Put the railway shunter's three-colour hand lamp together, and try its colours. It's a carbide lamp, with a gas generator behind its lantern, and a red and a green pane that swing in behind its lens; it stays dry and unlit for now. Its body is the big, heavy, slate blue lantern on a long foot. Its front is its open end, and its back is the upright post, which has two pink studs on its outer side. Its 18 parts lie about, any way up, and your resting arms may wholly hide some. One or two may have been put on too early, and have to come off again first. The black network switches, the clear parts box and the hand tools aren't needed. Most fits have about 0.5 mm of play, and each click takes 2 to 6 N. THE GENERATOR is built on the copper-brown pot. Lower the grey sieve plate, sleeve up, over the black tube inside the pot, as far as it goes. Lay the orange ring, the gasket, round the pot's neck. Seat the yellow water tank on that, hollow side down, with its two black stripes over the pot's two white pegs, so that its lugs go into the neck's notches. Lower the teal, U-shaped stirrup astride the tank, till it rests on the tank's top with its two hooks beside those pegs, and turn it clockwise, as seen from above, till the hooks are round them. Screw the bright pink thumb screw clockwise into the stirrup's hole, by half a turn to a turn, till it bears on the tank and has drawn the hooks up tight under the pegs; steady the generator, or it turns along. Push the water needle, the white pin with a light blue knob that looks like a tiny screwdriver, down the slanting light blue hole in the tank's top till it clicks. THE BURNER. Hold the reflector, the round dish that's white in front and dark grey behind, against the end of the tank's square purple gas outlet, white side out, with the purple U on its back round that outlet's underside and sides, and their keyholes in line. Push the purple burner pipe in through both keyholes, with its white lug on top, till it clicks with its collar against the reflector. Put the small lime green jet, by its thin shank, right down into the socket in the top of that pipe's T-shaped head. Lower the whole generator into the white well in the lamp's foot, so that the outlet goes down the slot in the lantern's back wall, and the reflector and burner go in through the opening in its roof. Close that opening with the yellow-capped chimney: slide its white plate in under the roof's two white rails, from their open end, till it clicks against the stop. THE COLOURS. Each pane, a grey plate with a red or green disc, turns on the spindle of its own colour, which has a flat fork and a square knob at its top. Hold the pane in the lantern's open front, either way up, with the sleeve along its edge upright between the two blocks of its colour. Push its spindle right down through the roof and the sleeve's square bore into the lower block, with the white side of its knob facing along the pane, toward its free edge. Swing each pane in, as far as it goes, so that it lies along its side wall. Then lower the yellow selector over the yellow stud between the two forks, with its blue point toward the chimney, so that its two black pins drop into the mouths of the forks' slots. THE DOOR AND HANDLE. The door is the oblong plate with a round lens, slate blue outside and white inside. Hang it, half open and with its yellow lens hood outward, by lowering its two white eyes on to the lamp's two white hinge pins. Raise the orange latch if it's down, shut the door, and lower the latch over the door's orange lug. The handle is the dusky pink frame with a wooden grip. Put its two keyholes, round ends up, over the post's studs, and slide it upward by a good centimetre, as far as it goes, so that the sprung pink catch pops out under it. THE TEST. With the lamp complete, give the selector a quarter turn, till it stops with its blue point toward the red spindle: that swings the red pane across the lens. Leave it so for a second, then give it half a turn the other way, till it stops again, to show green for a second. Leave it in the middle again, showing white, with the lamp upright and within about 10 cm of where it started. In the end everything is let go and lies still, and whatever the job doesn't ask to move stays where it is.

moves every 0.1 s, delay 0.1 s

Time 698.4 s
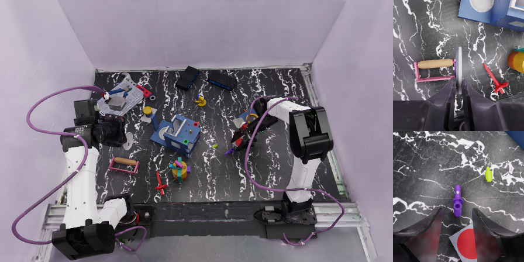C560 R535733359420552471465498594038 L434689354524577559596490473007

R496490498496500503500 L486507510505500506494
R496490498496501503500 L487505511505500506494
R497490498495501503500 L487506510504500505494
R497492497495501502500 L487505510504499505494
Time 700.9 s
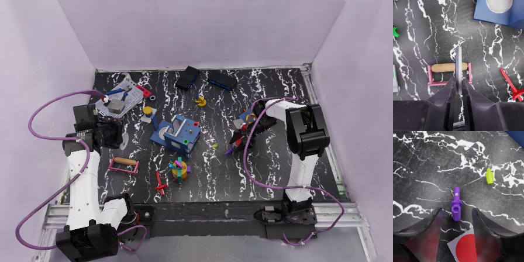C560 R533736359418547469465499593038 L429693356518575563596499473007

R501514497
R501513497
R501509497
R501506498
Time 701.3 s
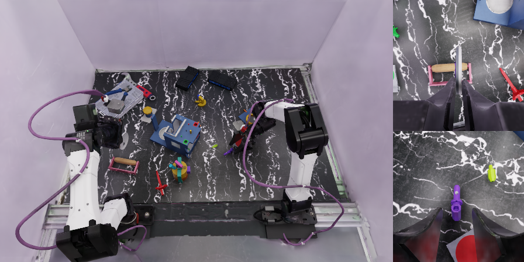C560 R533739359418547469465499594038 L429693356518575563596499473007

R501504498
R501504497
R501504497
R501503497
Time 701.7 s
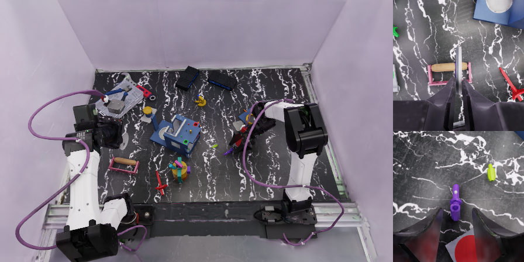C560 R533740359418547469465499593038 L429693355518576563596499473007

R501503497
R501502498
hold
hold
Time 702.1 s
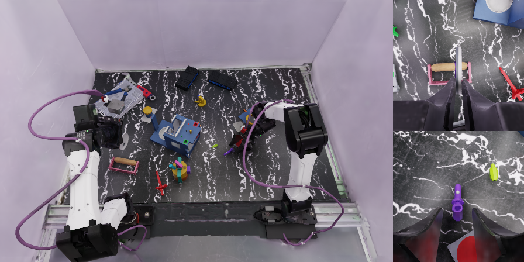C560 R533740359418547469465500594038 L429693355518576563596499473007

hold
hold
R500500500501500499462
R500500500500500499462
R500500500500500499475
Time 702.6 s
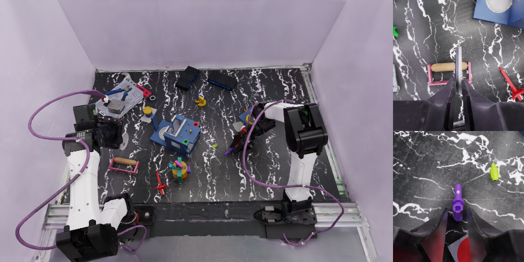C560 R533740358418547469465500594018 L429693355518576563596499473007

R500500500501499499489
R500500500501500499489
R500500500501500499489
R500492500
R500484500500500500490
R500476500
R500469500
R499471502
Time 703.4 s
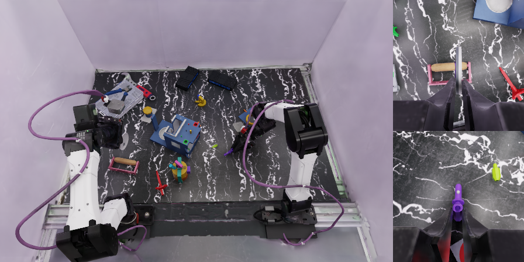C560 R534739358418547468465501594012 L429693355518576563596499473007

R499475504
R499482502
R499486502
R499487503
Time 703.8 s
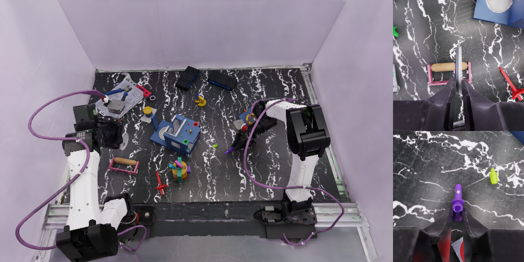C560 R534736358418547468465501594012 L429693355518576563596499473007

R499487503
R499488503
R499491502
R499495501
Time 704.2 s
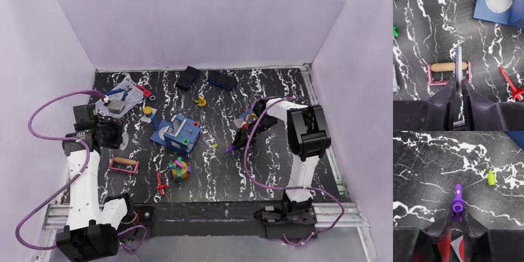C560 R533734358418548469465501594012 L429693355518576563596499473007

hold
hold
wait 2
R498490500 L498489498502500500494
R496480500500502500490 L497477496503500501494
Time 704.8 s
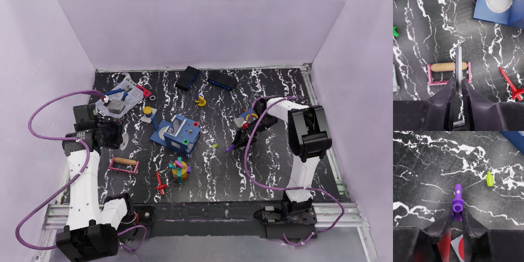C560 R533732358418548469465500594012 L429693355518576563596499473007

R492483502502506500490 L500464492503498500494
R488490502502511501490 L506459489501498500494
R484501503502515502490 L510460485498497499494
R477514499500518506490 L522477485489492498494
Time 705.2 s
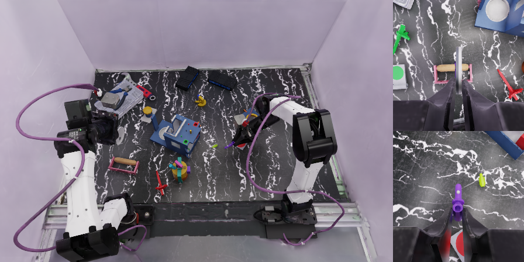C560 R533728359417550476470497595012 L428680355516572568597501475007

R470520501501520510490 L531493487481487497494
R468515500501518514490 L538512491478483499494
R467506501502516517490 L534522495479478502494
R469498503504513519490 L527525498483476505494
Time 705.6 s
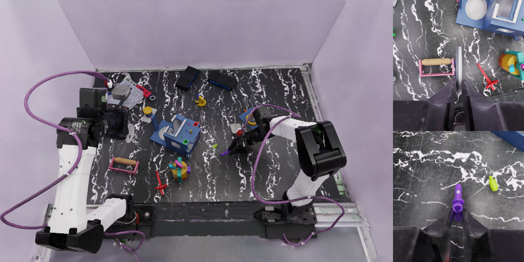C560 R527735353413547488487500599012 L441675353517579559597496477007

R472491494503510520490 L525523499490476507494
R474486486503507521490 L525517501497477509494
R475481479503505522490 L528517502501479510494
R479479487505503518490 L517513503502483508494
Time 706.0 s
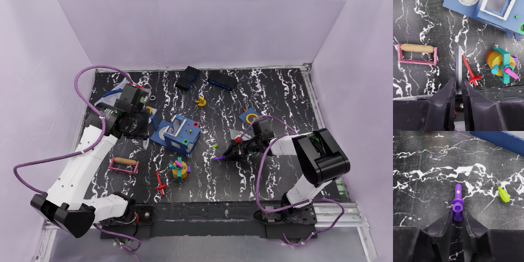C560 R522738349407537498498502600012 L452682352507586550599499489007

R481477483505501517490 L516514503505484508494
R481477477504500517490 L518513501508485508494
R482479466503499517490 L526517499510487509494
R486482474503499514490 L520517500508490508494
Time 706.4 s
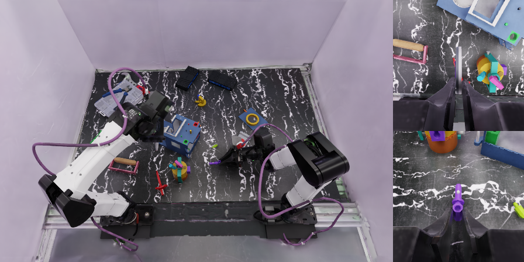C560 R516736342403525501502503600012 L461685352497586552600504500007

R484484486504500511490 L517519500510490508494
R482483498506502509490 L517520499513490507494
R479488497505502507490 L525523496516492508494
R479493498504503505490 L528525494516494506494
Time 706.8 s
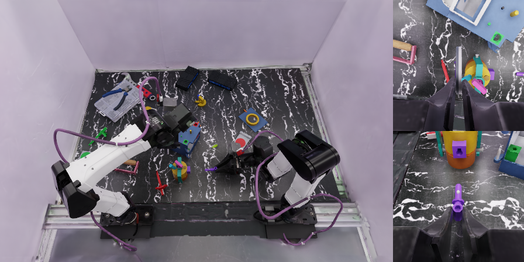C560 R511733334401516497498504600012 L471689350491582557600508504007

R479494501504504504490 L524523496518494505494
R485494505504505504490 L518519498518494503494
R490492508504505504490 L515516498518495502494
R494492510504505504490 L513516497517496502494
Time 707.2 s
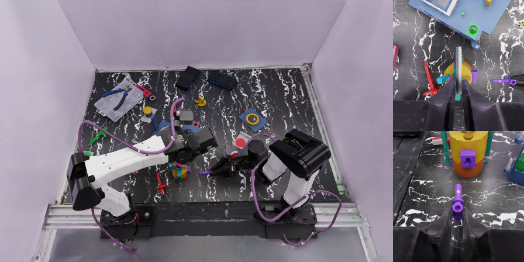C560 R506733331401515495496505600012 L482696346489575565599510505007

R495492509505504504490 L513517496517497502494
R496493508505503504490 L513519493518499501494
R496493508505503504490 L513521491519500500494
R496493507504502503490 L512525489520501499494
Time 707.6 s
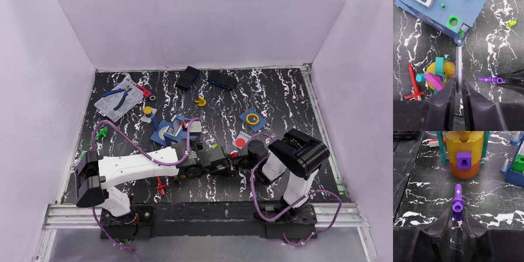C560 R505733332401514497498505600012 L490700342491567573600506506007

R497493505504502503490 L511525490519501498494
R497493503504501503490 L505519496517500499494
R498495501503500502490 L500517499515499499494
R500498500 L496515502514499499494
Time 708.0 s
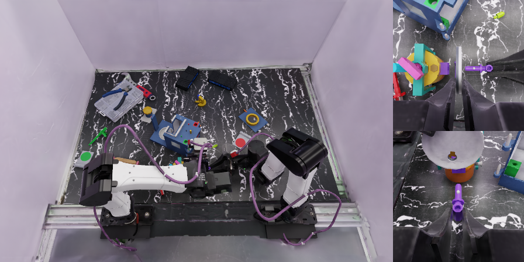C560 R504732334401512500500502600012 L496708335497558581600502503007

L493517501512500500494
R501501499 L492513503510501502494
L491511505509500503494
L490509506509500503494
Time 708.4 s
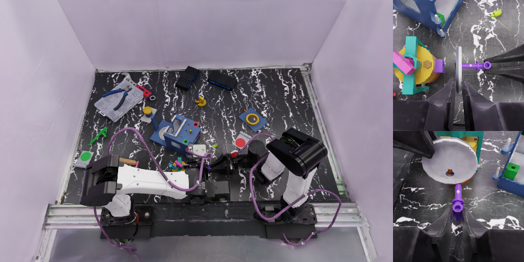C560 R504731334401511500500501600012 L496712334499555584600498503007

R501501498 L489509505508500504494
R501500498 L489511505507500504494
R500499498 L489511505507500504494
R500499498 L488512505507500505494
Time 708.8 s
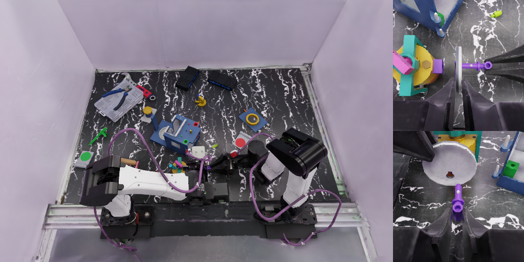C560 R504732334401512501501501600012 L496714334499553585600496503007

L488512505507500505494
L489509505507500506494
L489506505507501506494
L489503505507501506494
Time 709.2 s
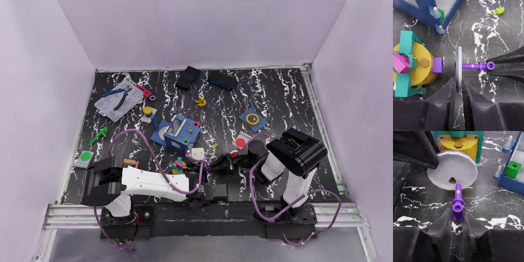C560 R504732334401512500500502600012 L496717334499553585600496504007

L488502505507501506494
L487501505507501506494
L487501505507501507494
L488500505506501506494
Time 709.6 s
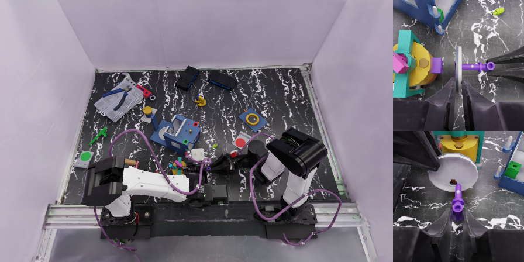C560 R504731334401512500500502600012 L496718334499552586600496503007

L493498504504500504494
L496498503503500502494
L498498502
L498500500
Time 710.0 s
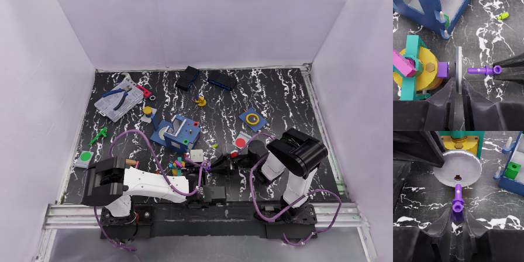C560 R504731334401511500500501600012 L494718335498548588600498503007

hold
L498501499
hold
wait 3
L498500500
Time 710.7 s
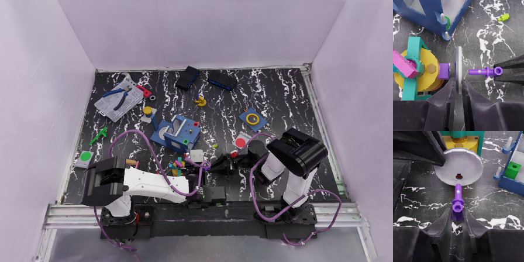C560 R504731334401512500500501600012 L494717336498547588600499503007

L498500500
L497500500
L497499500
L497499500
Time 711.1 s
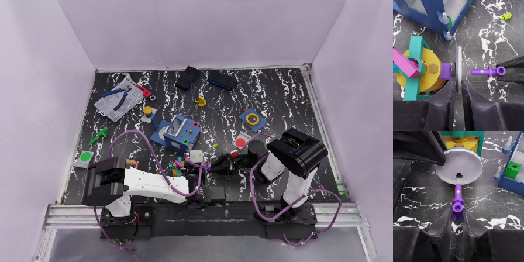C560 R504731334401512500500501600012 L493718336498547588600500503007

L498497500
L498497501
L499497501
L500497501
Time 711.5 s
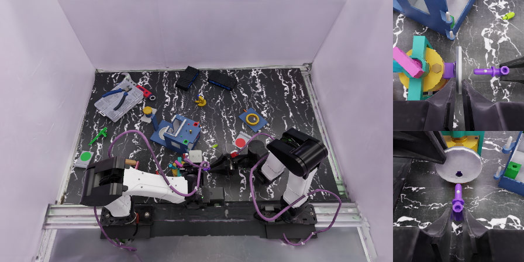C560 R504731334401512500500501600012 L492718335497547588600501503007

L501497501
L502497501
L502497500
L502498500
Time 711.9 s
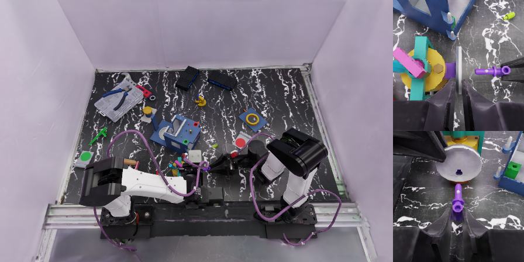C560 R504731334401512500500501600012 L491718335498547588600501502007

L502499500
L502500500
L502500500
L502500500
hold
L500499500
hold
L499500500
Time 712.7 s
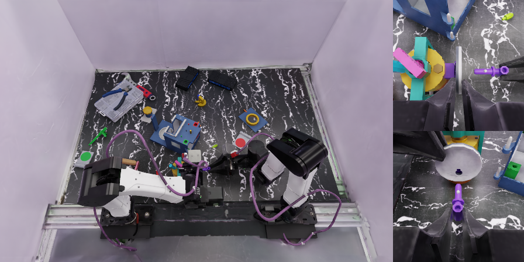C560 R504731334401512500500501600012 L492717335498547588600500502007

L498501500
L497501500
L497502500
L496502500
L496503500
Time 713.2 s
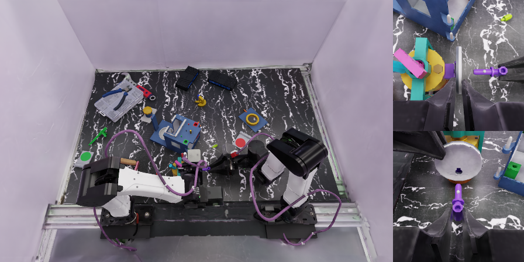C560 R504731334401512500500501600012 L492717335499547588600499502007

L496503500
L496503500
L496503500
L497502500
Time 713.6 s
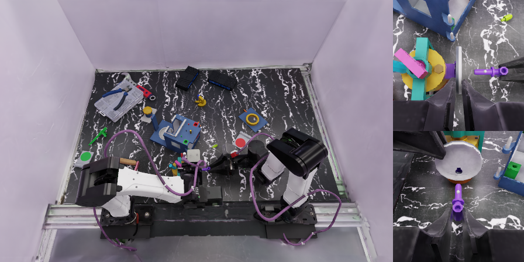C560 R504731334401512500500501600012 L491717335499547588600498502007

L498502500
L498501500
L498501500
L498501499
L498501499
L498501499
L498501500
L498501500
L498501499
L498501499
R497500500 L498501500
R493499499 L498501500
R493499499 L498501500
R491499500 L498501500
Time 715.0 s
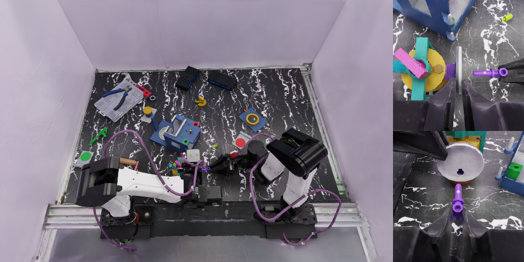C560 R503731333401512499499501600012 L491717336499547588600498502007

R491499503 L498501500
R491498504 L498501500
R489498504
R489499504500501501490
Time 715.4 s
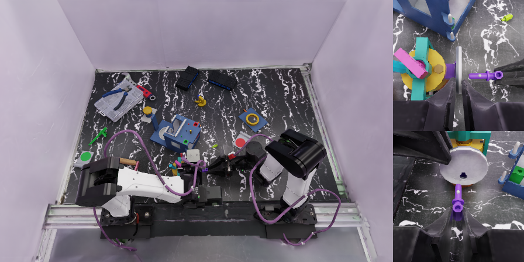C560 R502731332401512499499500600012 L491717336499547588600498502007

R489500504
R492500504
R494500505
R495499505
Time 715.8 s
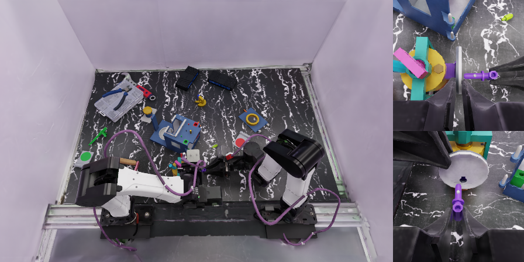C560 R500732332401512499499500600012 L491717335499548588600498502007

R495498504
R495498504
R496498504
R496498503
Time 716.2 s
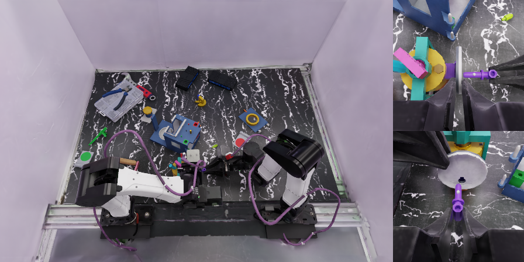C560 R499732333401512499499500600012 L491717335499548588600498502007

R498499502
hold
hold
hold
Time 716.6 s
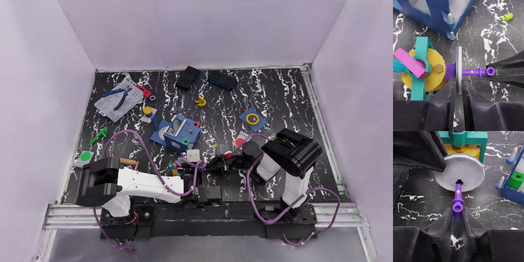C560 R499731333401511500500500600012 L491717335499548588600498502007

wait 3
R499500500
R498500500
R497501500
R497501500
R497502500
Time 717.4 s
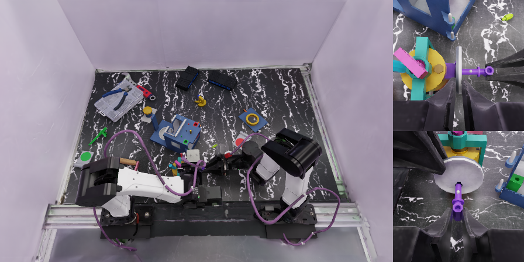C560 R498731334401511499499500600012 L491717335499548588600498502007

R497502500500501499490
R498502500 L502499500
R499502500 L502499500
L502499500
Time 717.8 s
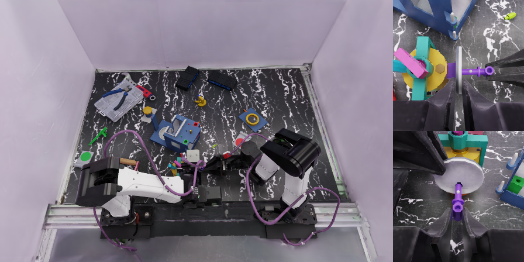C560 R497731333401511499499500600012 L490718335498548588600500502007

L502499500
L502499500
L502499500
L502499500
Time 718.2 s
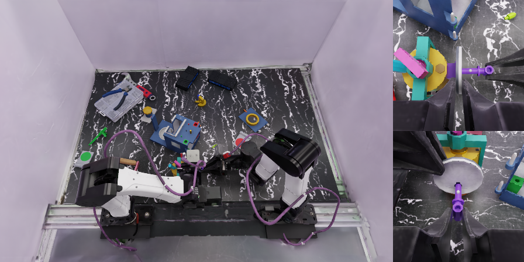C560 R497731334401511500500500600012 L490718335498548588600500502007

L502499500
L502499500
L502499500
L502499500
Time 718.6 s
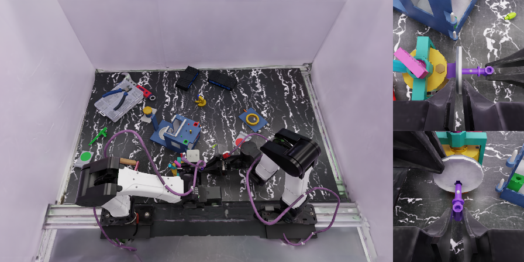C560 R497732334401512500500501600012 L490718335498548588600500502007

L502499500
L502499500
R499498499 L502499500
R499497499 L502499500
R499498500 L502499500
R500497501 L502499500
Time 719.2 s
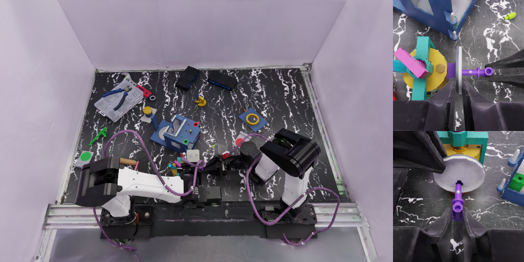C560 R497732333401512500500501600012 L490718335498548588600500502007

R500497501 L502499500
R500497501 L502499500
R500497501 L502499500
R500498501 L502499500
L502499500
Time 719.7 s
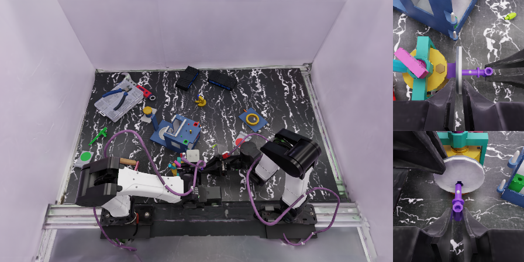C560 R497731333401512500500501600012 L490718335498548588600500502007

L502499500
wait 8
R499500500
R498500500
R498500500
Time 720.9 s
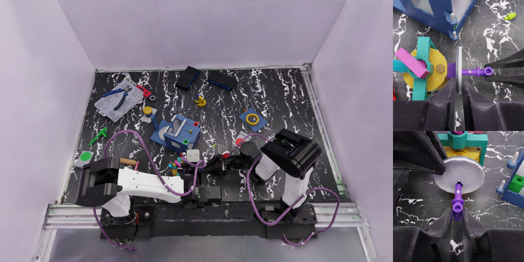C560 R497731333401512500500500600012 L490717335498548588600500502007

R497500500
R497500499
R497500499
R496500499
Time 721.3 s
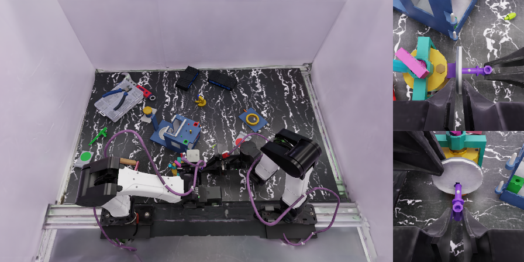C560 R497731334401512500500500600012 L490717335498548588600500502007

R496500498
R496500499
R496500499
R496500499
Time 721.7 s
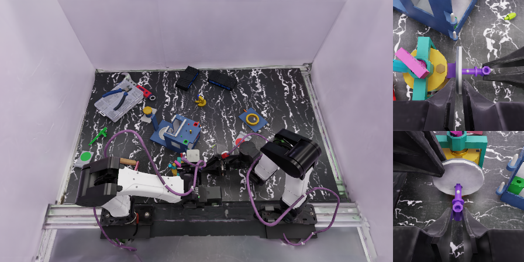C560 R496731334401512500500500600012 L490717335498548588600500502007

R497500499
R497500499
R498500499
R498500499
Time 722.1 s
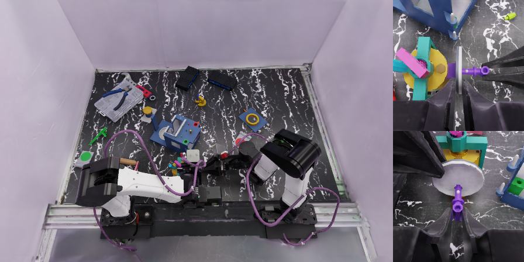C560 R496731333401512500500500600012 L490717335498548588600500502007

R498500499
hold
hold
hold
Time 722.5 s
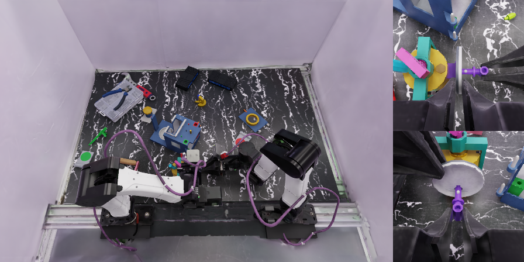C560 R495731333401512501501500600012 L490717335498548588600500502007

hold
R498500500
R498500500
R497500500
R496499499
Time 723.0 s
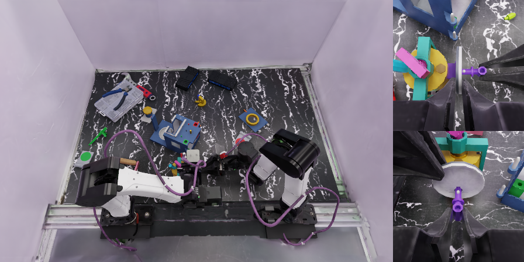C560 R495731333401512500500500600012 L490717335498548588600500502007

R496499499
R495499500
R495500500499501501490
R495500500
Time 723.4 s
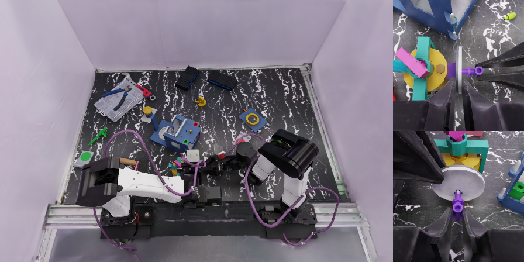C560 R494731333401512500500499600012 L490717335498548588600500502007

R497500499
hold
hold
hold
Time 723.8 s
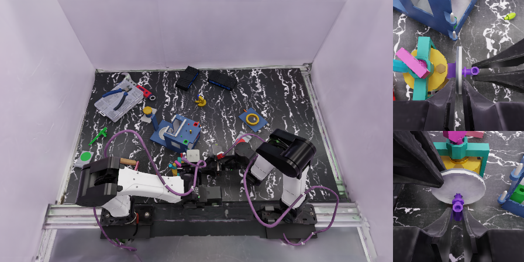C560 R492731333401511500500500600012 L491718335498548588600500502007

L500500500499500500527
L500500500499500500527
L500500500499500500524
hold
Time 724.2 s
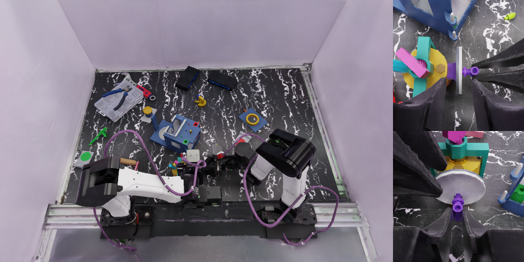C560 R492731333401511500500500600012 L491718335498548588600500502031

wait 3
L500497495
L500495492
L501494489
L498496487
